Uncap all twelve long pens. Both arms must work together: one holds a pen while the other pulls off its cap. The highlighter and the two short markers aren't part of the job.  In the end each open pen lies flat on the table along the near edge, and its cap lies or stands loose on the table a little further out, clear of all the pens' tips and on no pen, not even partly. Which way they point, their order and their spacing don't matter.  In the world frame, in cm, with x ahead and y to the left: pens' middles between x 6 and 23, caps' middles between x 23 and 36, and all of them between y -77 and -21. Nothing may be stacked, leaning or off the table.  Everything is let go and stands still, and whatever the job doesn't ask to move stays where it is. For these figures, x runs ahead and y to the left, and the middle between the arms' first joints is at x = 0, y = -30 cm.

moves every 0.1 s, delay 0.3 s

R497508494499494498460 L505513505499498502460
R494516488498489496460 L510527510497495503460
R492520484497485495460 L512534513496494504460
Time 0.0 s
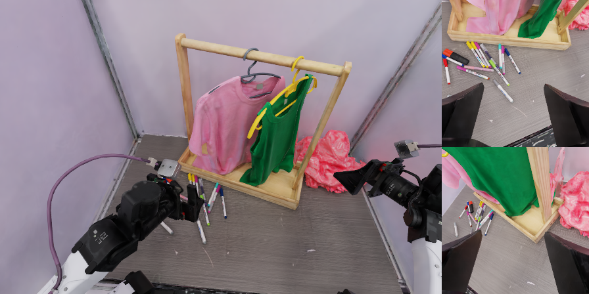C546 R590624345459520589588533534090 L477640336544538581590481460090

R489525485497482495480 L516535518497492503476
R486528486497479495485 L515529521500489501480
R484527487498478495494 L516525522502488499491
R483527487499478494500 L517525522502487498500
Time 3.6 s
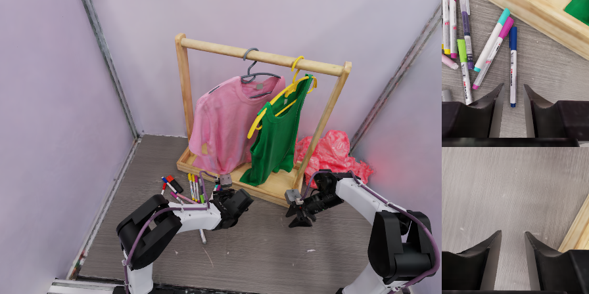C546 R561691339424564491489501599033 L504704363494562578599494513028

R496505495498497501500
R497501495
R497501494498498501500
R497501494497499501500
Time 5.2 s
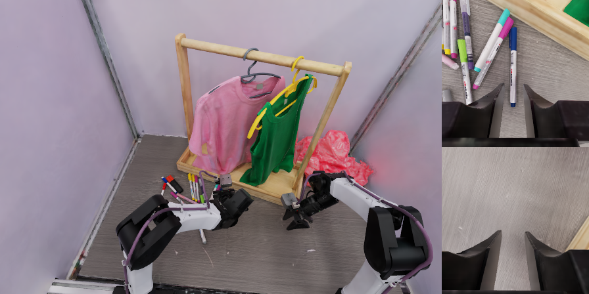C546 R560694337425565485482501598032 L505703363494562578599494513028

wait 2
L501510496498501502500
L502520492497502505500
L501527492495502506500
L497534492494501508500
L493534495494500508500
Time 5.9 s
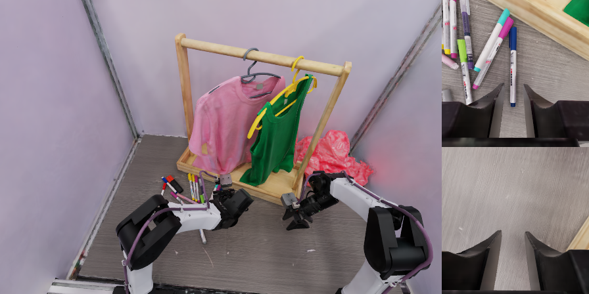C546 R560694337425564485482502598032 L505703363494562578599494512028

L491529497495499507500
L492521498497499505500
L494517499497499504500
L494515499497499504500
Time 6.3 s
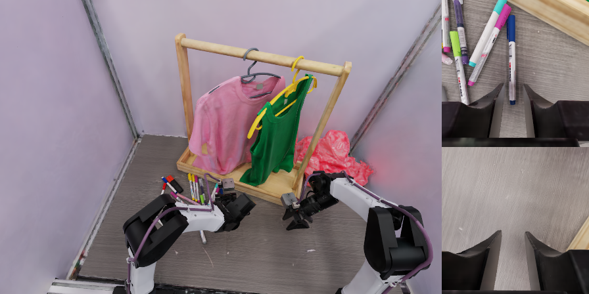C546 R560694337425564485482502598032 L505708361493564577599498511028

L494515499497499504500
L494515499498499504500
L493515498498499504500
L493514498498499503472
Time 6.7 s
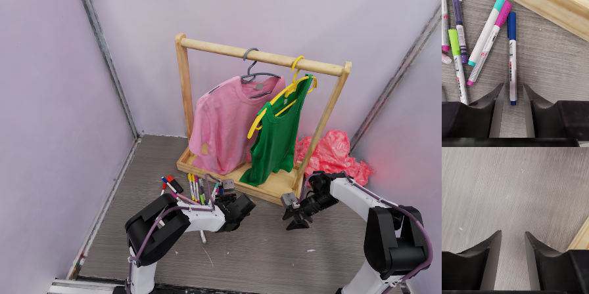C546 R560694337425564485482502598032 L505709361492564576599499511028

L494509499499499502472
L495505499499500502482
L496505498499500502491
L496505498499500502491
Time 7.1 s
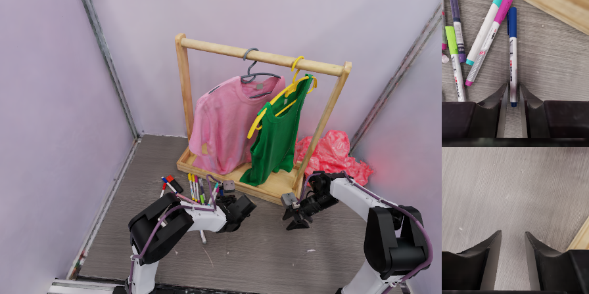C546 R560694337425564485482502598032 L505712361491565575599501511013

L496505498499500502491
L496490497501500498491
L496475496504500495491
L495470495505500494491
L495457492507501491491
L498445493509501487491
L498450494508501488491
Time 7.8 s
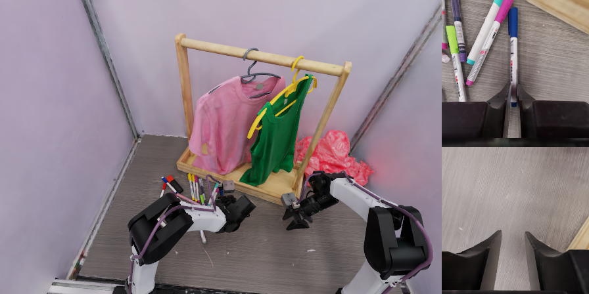C546 R560694337425564485482502598032 L504711360491565576599501511009

L505459488505508495491
L511470480502514504491
L515482471500520511491
L516485467499524513491
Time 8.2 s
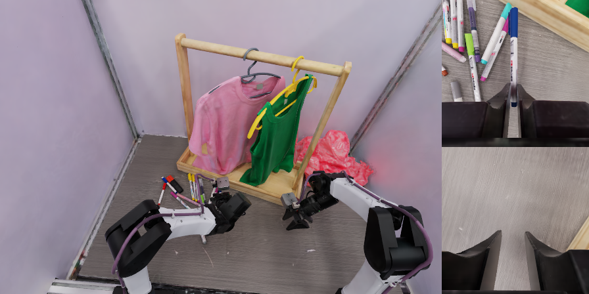C546 R560694337425564485482502598032 L503700359497561580599492510009

L516484468501525512491
L515483468502525512491
L514486467503525512491
L514489466503525513491
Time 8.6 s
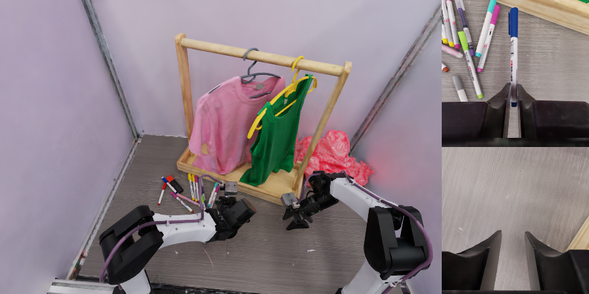C546 R560694337425564485482501598032 L507697351504561579600502493009

L511491467503525513491
L510491467504525512491
L509491467505525511491
L510491467506525511491
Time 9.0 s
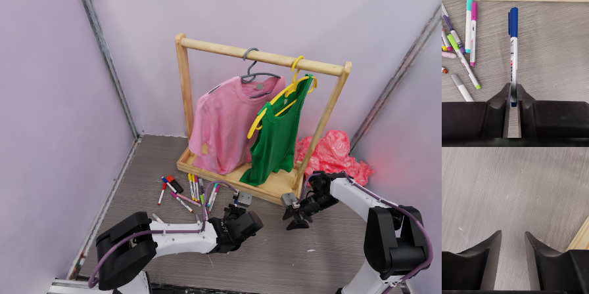C546 R560694337425564485482501598032 L512696341514562577594515470009

L511490467507525510491
L512490468508525508491
R486501498500494500500 L510489470509523506491
R476503496500490500500 L509488475510521504491
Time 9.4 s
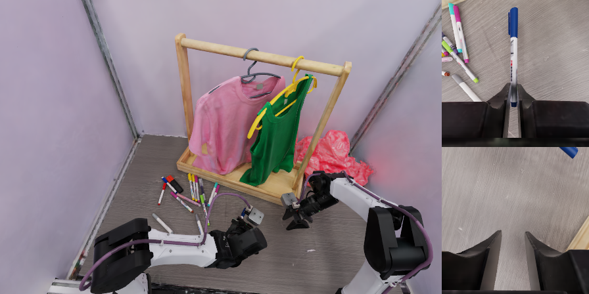C546 R560694337425564485482501598032 L514697331523563574581530449009

R470504496500488500500 L509486481509517502491
R473505498500489500500 L508485486508513500491
R480504501501491500500 L507484491508510498491
R484503502501493500500 L506483493507508497491
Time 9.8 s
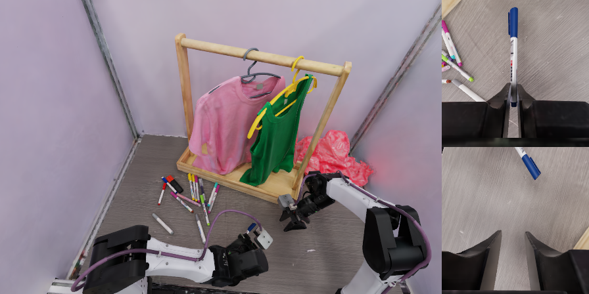C546 R555694335426564480476502597032 L515699320533563570562542434009

R486502502502494500500 L505484494507506496491
R488502503502494500500 L506483495506505495491
R490503504502495500500 L505484496505504495491
R490503504501495500500 L505484497505504495491
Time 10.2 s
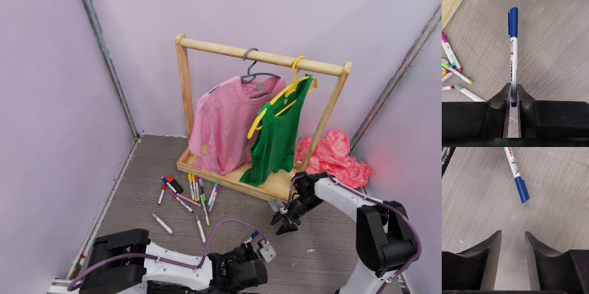C546 R549696333428564472466503594032 L516700316538562569552548429009

R491503504501495500500 L505484497504503495491
R490502504502495500500 L505485496504503495491
R493501504502496500500 L504485497504503494491
R496501504 L504485499504502494491
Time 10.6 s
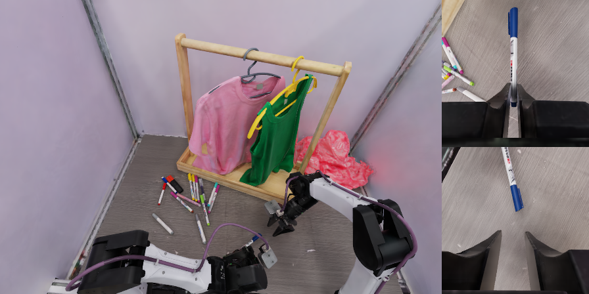C546 R545697332430564469462503592032 L517700315540561568547550428009

R498501506 L503485501503501494491
R499501507 L505484502503500493491
R499501507 L505484501503500493491
R499501507 L505484501502500493491
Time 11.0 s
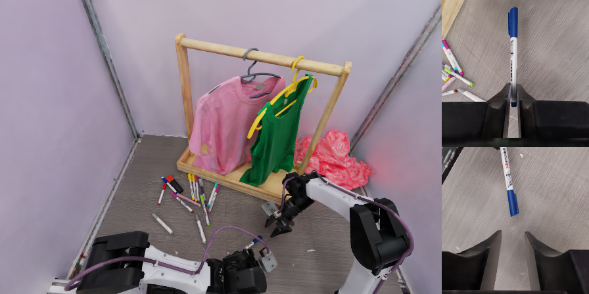C546 R544697331431564467459502591032 L517700314541561568545552427009

R499501505 L504486501502499494491
R500501503 L503491501501499496491
L501497500
hold
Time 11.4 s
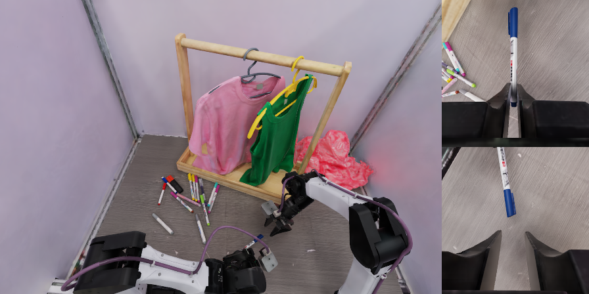C546 R543697332430564467458501591032 L517698314543558569546551428009

hold
hold
hold
hold
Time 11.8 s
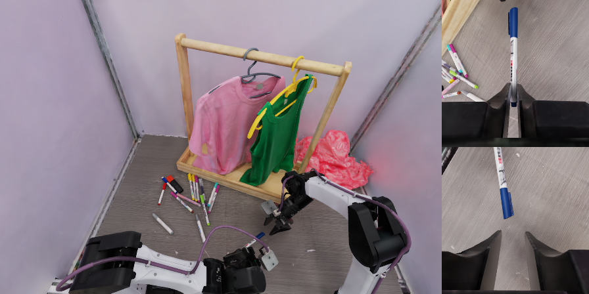C546 R543697333431564467458501591032 L518696314545556570548551428009

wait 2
R495496497499497500500
R489492494499495500500
R490492494499495500500
R494495493499497500500
R500498495
R502499497
R502499497
